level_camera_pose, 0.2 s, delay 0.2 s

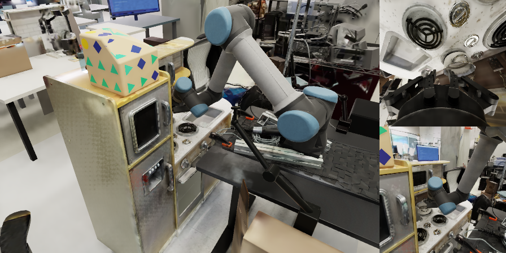R -77 679 1240, -17 77 62, -96 0 -28, 35. Camera 869, 0 54 84, 100 0 0
R481670560483577562404500472035

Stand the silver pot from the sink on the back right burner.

R481668559482576562404500472035
